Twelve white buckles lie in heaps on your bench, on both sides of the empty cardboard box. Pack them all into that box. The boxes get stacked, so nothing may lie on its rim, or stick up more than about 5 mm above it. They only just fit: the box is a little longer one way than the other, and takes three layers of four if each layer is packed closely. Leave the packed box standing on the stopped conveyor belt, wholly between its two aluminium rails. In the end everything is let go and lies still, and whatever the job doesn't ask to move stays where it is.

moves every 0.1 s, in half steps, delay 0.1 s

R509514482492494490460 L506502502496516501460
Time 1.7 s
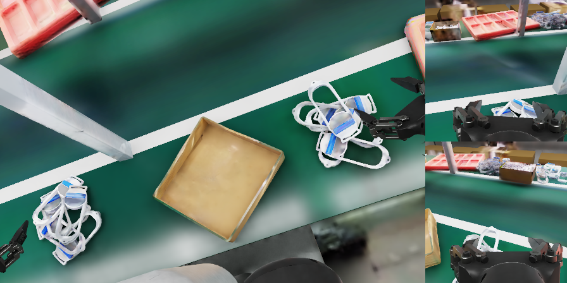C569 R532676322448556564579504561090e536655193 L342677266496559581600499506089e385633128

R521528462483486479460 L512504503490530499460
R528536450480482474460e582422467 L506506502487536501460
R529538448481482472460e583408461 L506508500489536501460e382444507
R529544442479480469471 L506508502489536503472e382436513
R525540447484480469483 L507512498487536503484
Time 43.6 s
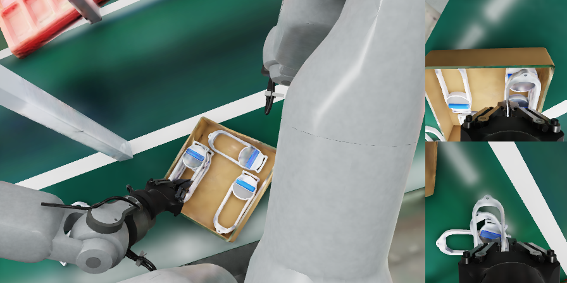C569 R517706327521598506528488595009e516542304 L439703288528585544416501553010e346590273

R498500501
R498480499 L498480493500498500506
R498462499 L495460488500496500506
R494454500500484500497 L487448486500494500505
R488458499500468500496 L480450484498490501500
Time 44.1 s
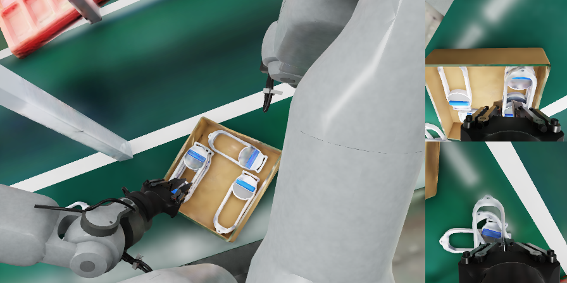C569 R517702327521598506527488596005e517539302 L438699287527585545414500551019e344588272

R490474497500478500496e507478481 L486470490498494501500
R498488499e513494491 L499488498
hold
hold
hold
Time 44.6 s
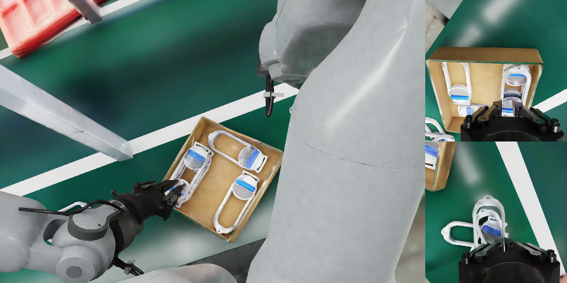C569 R515698327520598509515488598005e518535298 L435694285525586545413500549020e342585270

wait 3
R489494495498484499496 L481488493498492501500
R476486489498468499496 L464478486498486501500
R467486485498462501496 L458476486498484501500
R466488482498460499496e501488490 L455482483495482503500
R467492483498460499496e506494493 L450488486495480503500
R460496481498462501496 L451492489496480501500
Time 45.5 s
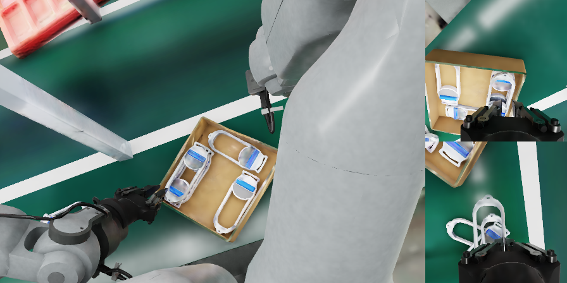C569 R509695324517598513486489598005e515532297 L425690282517588544407499537020e336582265

R464498480498462501496 L449496488493478502500
R464498482498460499496e492496500 L447498488493476502500
R466498482499460498496e498500499 L449498490495474503500
R462500481496460499496 L447498488493474502500
R464502480496462499496 L449500488491474502500
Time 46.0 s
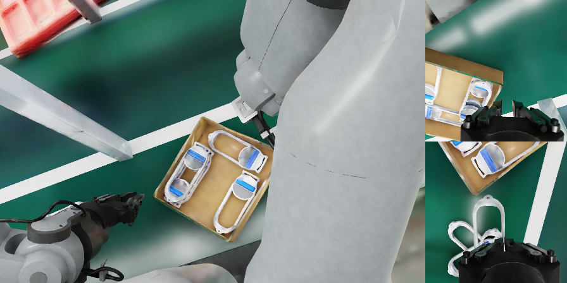C569 R500695320512598517453491588005e514531296 L412690279506591542401499516020e329581258

R466502482498460499496e491500504 L448498492494472500500
R464502480498460499496e497502503 L450498492494472500500
R465502478496462499496 L449498490494472500500
R465502478496460499496 L448498492494472500500
R466502480499460498496e486502505 L447498489492472500500
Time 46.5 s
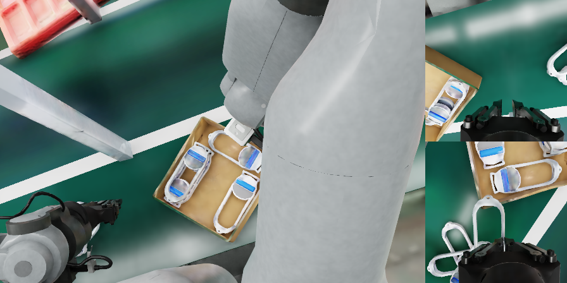C569 R491695317506598518425493566005e510530297 L399690276496594535400498492020e322580249

R466502480499460498496e495504505 L448498492492470500500
R464502480498462499496 L448498494494470500500e481488464
R464502480497462497496 L448498494494470500500e482486462
R464502480499460498496 L444500493492470500500
R466502480499458498496e498506506 L444500493492470498500
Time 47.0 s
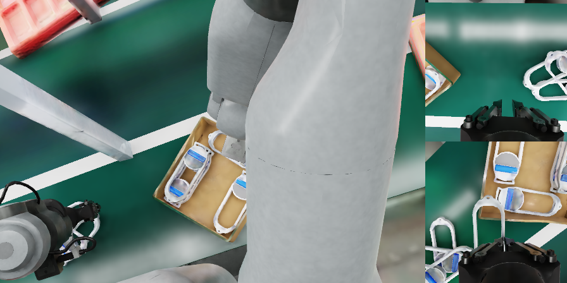C569 R482695313501598519407494536005e505530297 L386690273489596525406497467020e317578238

R467502478499460498496e511510507 L444500493494470498500
R462502479498462499496 L446500493494472498500
R465502478496460499496 L446500491492472498500
R466502480499460498496e490504506 L444500491492472498500
R466502482501460498496e500510508 L444498493494472498500
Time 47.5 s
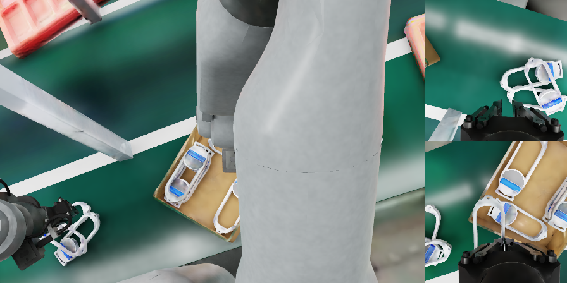C569 R473695309496598517400496500005e502530298 L373690270486598515417496445020e311578224

R463502477499462498496 L448498494495472496500e491492452
R468502481499464498496 L454500494495476496500e493492459
R480502488499476498496e509510507 L469500498496486499500
R484502489499474498496e522514510 L476500497496484499500
R478502490500470500496 L476500496497480497500
